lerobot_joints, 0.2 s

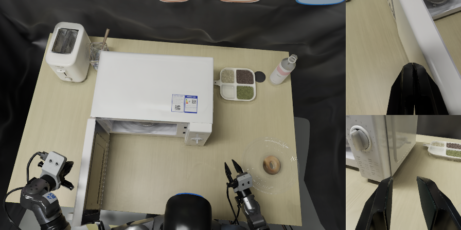R joints 21 -50 10 -28 39 -14 3, 244 -161 132, 90 42 -14, 42 -91 0, 26. L joints 75 82 106 10 -44 47 -76, 176 384 272, 63 -22 -74, -34 -94 -1, 0. Camera 76 56 1138, 32 1 -95, 8 -100 1
{"right_j1.pos": 20.7, "right_j2.pos": -50.2, "right_j3.pos": 10.0, "right_j4.pos": -27.6, "right_j5.pos": 39.3, "right_j6.pos": -14.3, "right_j7.pos": 3.0, "right_grip.pos": 32, "left_j1.pos": 74.7, "left_j2.pos": 81.8, "left_j3.pos": 106.2, "left_j4.pos": 9.9, "left_j5.pos": -43.5, "left_j6.pos": 47.3, "left_j7.pos": -76.4, "left_grip.pos": 0}

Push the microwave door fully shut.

{"right_j1.pos": 20.7, "right_j2.pos": -50.2, "right_j3.pos": 10.0, "right_j4.pos": -27.6, "right_j5.pos": 39.3, "right_j6.pos": -14.3, "right_j7.pos": 3.0, "right_grip.pos": 31, "left_j1.pos": 68.6, "left_j2.pos": 75.1, "left_j3.pos": 95.0, "left_j4.pos": -2.1, "left_j5.pos": -50.1, "left_j6.pos": 44.5, "left_j7.pos": -68.8, "left_grip.pos": 0}
